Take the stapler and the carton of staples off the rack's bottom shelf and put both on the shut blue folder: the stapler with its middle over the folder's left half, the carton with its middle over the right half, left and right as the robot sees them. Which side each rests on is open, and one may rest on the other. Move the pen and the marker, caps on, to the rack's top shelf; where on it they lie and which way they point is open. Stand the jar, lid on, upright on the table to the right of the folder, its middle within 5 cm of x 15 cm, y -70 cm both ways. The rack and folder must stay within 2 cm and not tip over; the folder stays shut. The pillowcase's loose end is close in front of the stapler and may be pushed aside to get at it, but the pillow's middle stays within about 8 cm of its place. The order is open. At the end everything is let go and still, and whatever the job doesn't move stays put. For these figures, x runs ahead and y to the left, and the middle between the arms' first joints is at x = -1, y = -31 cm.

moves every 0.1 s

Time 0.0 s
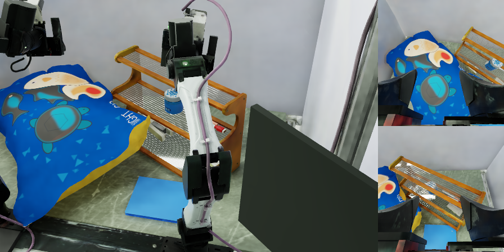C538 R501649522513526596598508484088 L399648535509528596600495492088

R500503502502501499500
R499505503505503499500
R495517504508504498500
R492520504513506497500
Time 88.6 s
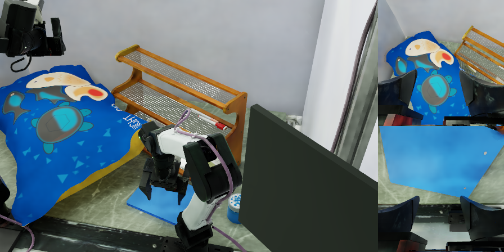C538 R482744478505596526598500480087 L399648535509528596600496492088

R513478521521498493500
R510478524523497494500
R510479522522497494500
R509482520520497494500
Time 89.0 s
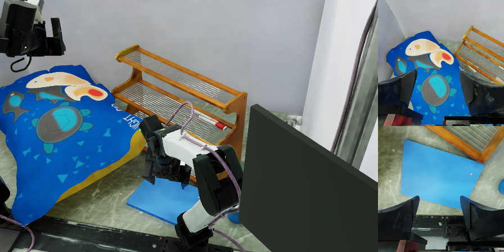C538 R485736487508586551598502481087 L399648535509528596600496492088

R507491509512498496500
R505500498505499497500
R504508491
R503512487496499498500
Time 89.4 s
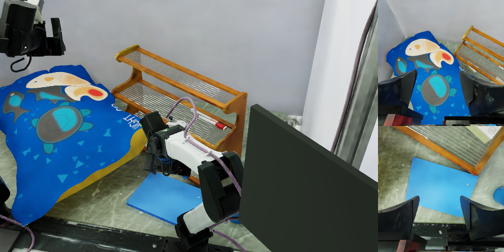C538 R486731492509579560598502481087 L399648535509528596600496492088

R503514486495498499500
R502515486495498499500
R502515486495498499500
R501514486494499499500
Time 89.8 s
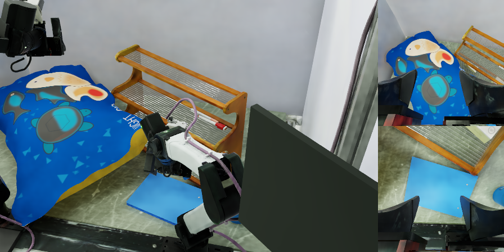C538 R486732491510579560598502482087 L399648535509528596600496492088

R501512487495499499500
R500507490496499500500
R501506492496500500500
R501504494
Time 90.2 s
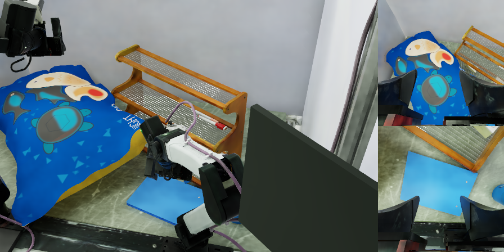C538 R487734489510581558599500483087 L399648535509528596600496492088

R499502497
R499501498
hold
hold
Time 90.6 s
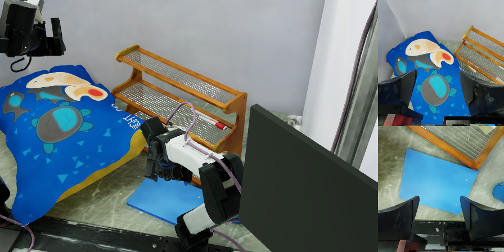C538 R486735488510582557599500483087 L399648535509528596600496492088

hold
hold
hold
R500499502
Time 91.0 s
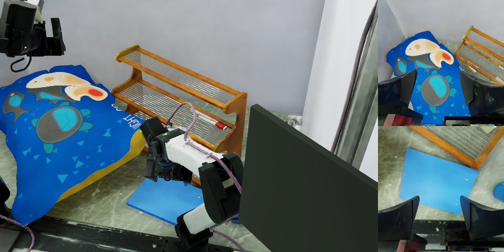C538 R486735488510582556599500483087 L399648535509528596600496492088

R500499502
R499498502
R499498501
R499498501
R500498502
R500498502
R499498502
R503499502503502500485
R508500502504505499485
R518502503507510498473
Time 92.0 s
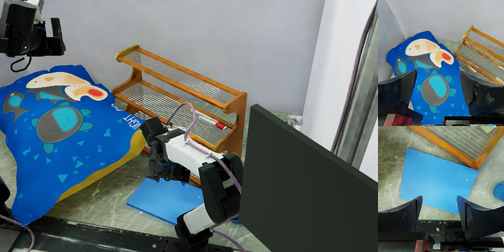C538 R486735488510582557598501482071 L399648535509528596600496492088

R527506503509515497483
R536511502510519496473
R541513501510521495484
R541513501510522495473
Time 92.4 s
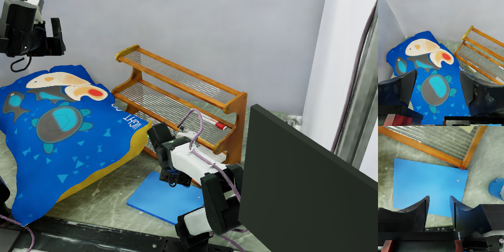C538 R495737488520577560595501468040 L399648535509528596600496492088

R541512500510521494483
R541512500510521494473
R542512499510521494483
R541512500510521494478
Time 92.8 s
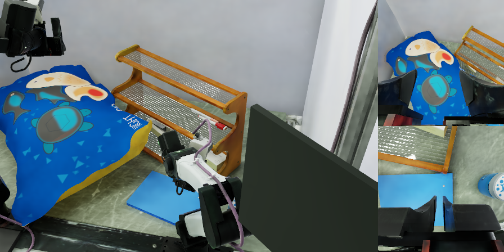C538 R505741487534572561587501450008 L399648535509528596600496492088

R540512500509520494489
R534513501508517494496
R529514502508514495500
R521515504506510496500
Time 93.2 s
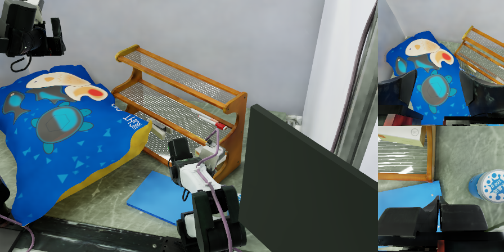C538 R514745487545567559578503438000 L399648535509528596600496492088

R516515505505507496500
R512515506504504496500
R511518506503503495500
R512518504502503495500
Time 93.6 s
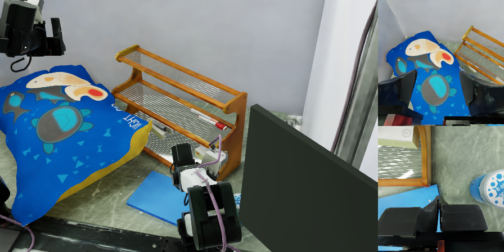C538 R516750489547566559576504435000 L399648535509528596600496492088

R511516504502503495500
R511512502501503495500
R509509500501502495500
R507506498501503496500
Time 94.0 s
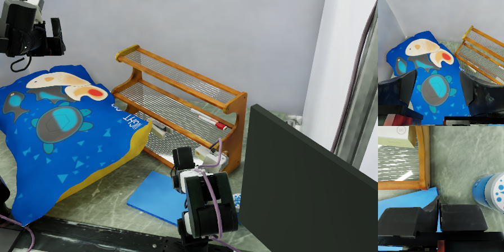C538 R517754490548565559575504434000 L399648535509528596600496492088

R505505496500503496500
R502506496499503497500
R500506496499503497500
R498506496499503498500
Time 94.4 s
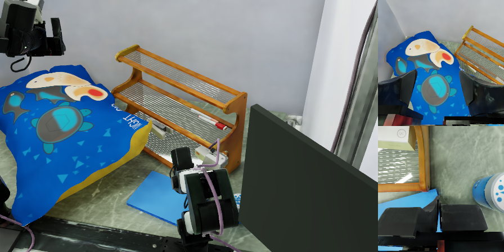C538 R517753490551563559574503433000 L399648535509528596600496492088

R496506496
R493506497
R492506497497500501500
R493506496497499501500
